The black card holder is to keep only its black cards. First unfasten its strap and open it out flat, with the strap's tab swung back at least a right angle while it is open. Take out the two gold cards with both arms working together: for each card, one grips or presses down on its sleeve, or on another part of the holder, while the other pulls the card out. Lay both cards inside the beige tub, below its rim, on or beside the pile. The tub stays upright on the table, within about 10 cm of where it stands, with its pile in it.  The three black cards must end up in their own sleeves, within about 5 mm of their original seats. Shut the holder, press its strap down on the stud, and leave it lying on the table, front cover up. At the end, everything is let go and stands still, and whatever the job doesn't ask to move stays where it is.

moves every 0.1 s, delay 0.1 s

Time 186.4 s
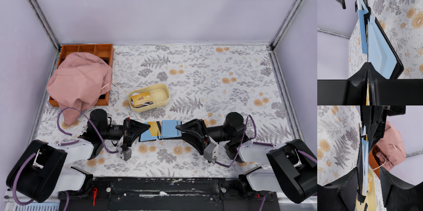C560 R513699335401502486493408539033 L489707345599511500490589456000

R502507496
R502509495
R503511493
R503513492
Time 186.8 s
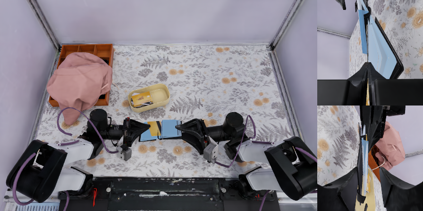C560 R513700335401501486494407537033 L489707345599511500490589456000

R503512492
R503509493
R503507494498500499466
R503508495498500498466
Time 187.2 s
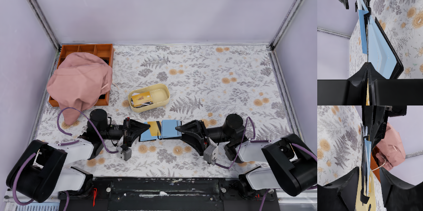C560 R513700335401501486494407536022 L489707345599511500490589456000

R503508495498500498478
R503506496499500499493 L499502499
R503506496499500499493 L499502499
R503506496499500499492 L500502498
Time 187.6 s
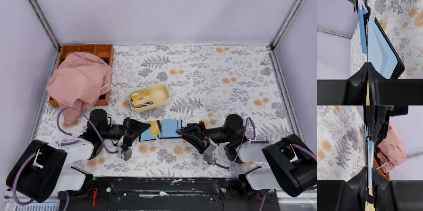C560 R513701334401501486493407537008 L489706345599511500490590457000

R502506496 L499502499
R502505497 L499502499
R501505498
R501504499
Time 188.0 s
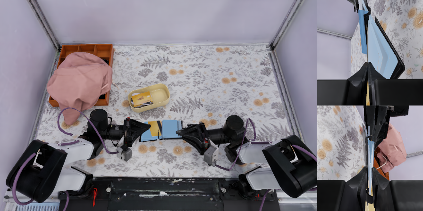C560 R513701334401502486493407537008 L489706345599511499490590457000

R501504499
R501504500
R501503500
R501503500
R501503500
R501503500
R501503500
R501503500
R501503500
R500503500
R500503499
R500503499
R501502500
R501502500
R500502500
R500502499 L499498502500499500514
R500502499 L499496503500499500510
L499496503500499500509
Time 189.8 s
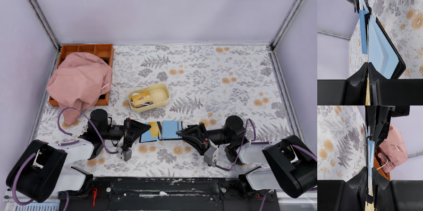C560 R513703333401503486492408538008 L489707344599511498489589456013

R500498502 L499496504
R500497502 L501494501502501498500
R499497502 L502492497503503497500
R499497501 L504490493503506496500
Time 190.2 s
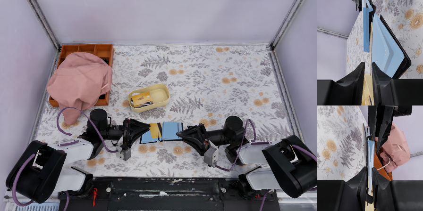C560 R513703333401503486492408539008 L488707345599511499490587452012

R499497501 L505489489504508496500
R499497501 L506488486505510495500
R500498502 L506488483505512494500
R499498501 L507487480505514494500
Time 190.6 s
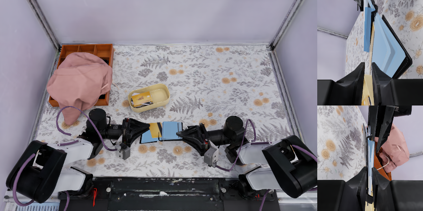C560 R513703333401502486492408538008 L488706345600510499491587451012

R499499502 L508487477505516493500
L508487477506515494500
L508486476507515494500
R500499502 L508485474507516494500
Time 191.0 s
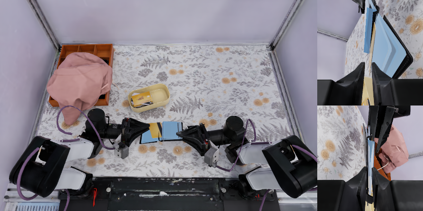C560 R513703333401502485492408537008 L488706344600507496492586449012

R500500502 L508486474507516494500
R500500503 L509485472507518494500
R499500503 L509484470508519493500
R499500503 L509484469508519493500
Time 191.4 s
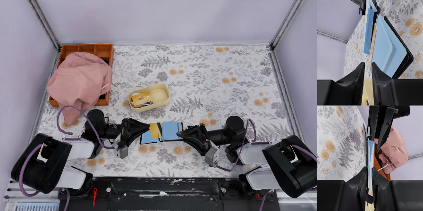C560 R514702332401502484492407537008 L488706344600505495493585447012

R499500503 L509484470509518494500
R499500504 L509484470510518495500
R499500504 L509484470511518495500
R499500504 L509484471512518495500
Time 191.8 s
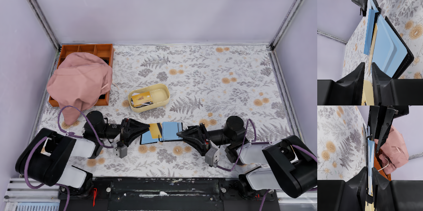C560 R514702332401502484492408538008 L488706344600503494494584445012

R499500504 L509484471512517496500
R499501504 L509485471512517496500
R499501504 L509485471512517496500
R499501504 L510486472512517496500
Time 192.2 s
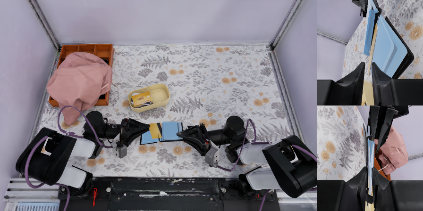C560 R514702332401502484492408537008 L488705343600502493494584445012

R499501504 L509486472512517496500
R499501505 L509486473511516496500
R499501505 L509486473511516496500
R499501505 L509487473511516496500
R499502505499503499492 L509487473511516497500
R499502505498503499492 L509487473511516497500
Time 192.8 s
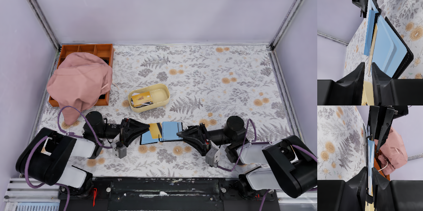C560 R514702332401501483492407537008 L488705343600502493495584446012

R499502505498503499492 L509488473510516497500
R499502505499503499492 L509488474510516497500
R499502505498503499492 L509488474510516497500
R499502505498503499492 L509488474510516497500
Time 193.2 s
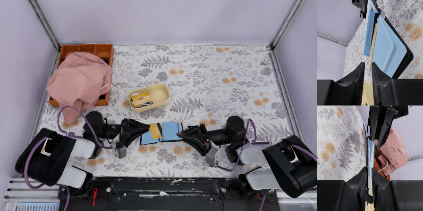C560 R514702332401501483492407537008 L488705343600502492494584446012

R499502506499503499492 L509488475510515497500
R499502506499503499492 L509488475510515497500
R499502506499503499492 L509488475510515497500
R499502506499503499492 L509488475510515497500
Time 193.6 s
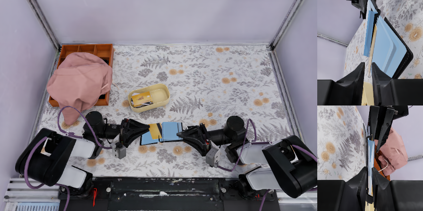C560 R514702332402501483492407537008 L488705343600502492494584447012

R499502506499504499492 L509488476510515497500
R499502506499504499492 L509488476509514497500
R499502506499504499492 L509488476509514497500
R499502506499504499492 L509488477509514497500
R499501506499504499492 L509488477510514497500
R499501506499504499492 L509488477510514497500
R499501506499504499492 L509488477510514497500
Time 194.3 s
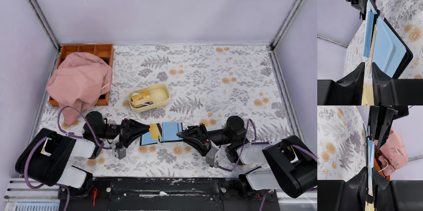C560 R514702332402502483492407537008 L488705342600502491493585447012

R499501507499504499492 L508488477509514497500
R499501507499504499492 L508488478509514497500
R499501507500504500492 L508488478509513497500
R499501507500504500492 L508488478510513497500
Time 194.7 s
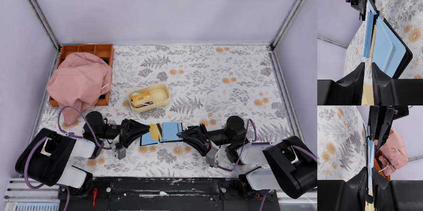C560 R514702332402502483492407537008 L488705342599502490493585447012

R499502506499504499492 L508488478509513497500
R499502506499504499492 L508488478509513497500
R499502506499504499492 L508488478509513497500
R499501506499504499492 L508488479509513497500
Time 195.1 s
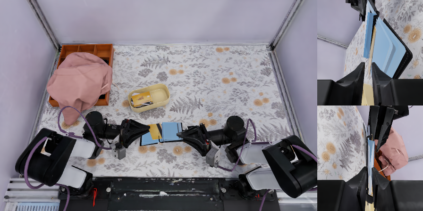C560 R514702332402502483492407537008 L488705342599502490493585447012

R499501506499504499492 L508488479509513497500
R499501506499504499492 L508488479509513497500
R499501506500504499492 L508488479510513497500
R499501507500504499492 L500500500500500500500
R499501507500504499492 L500500500
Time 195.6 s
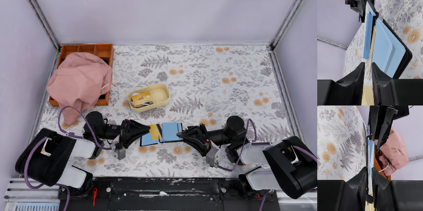C560 R514702331402502483492408537008 L488705341599502489492585447012

R499501507500504500492
R499501507500504500492
R499502507500504500492
R499501506500504499492
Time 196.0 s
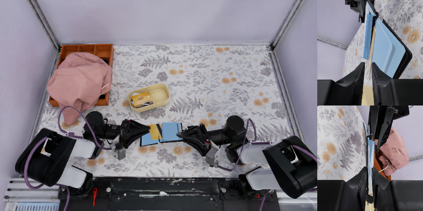C560 R514702332402502483492408538008 L488705341599502489492585447012

R499501506500504499492
R499501506500504499492
R499501506500504500492
R499501505500503500492
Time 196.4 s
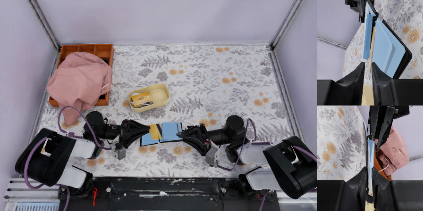C560 R514702332401502483492408538008 L488705341599502489493584447012

R499501504 L501499498
R499501503 L501499498
R499501503 L501499497
R499500503 L501499497
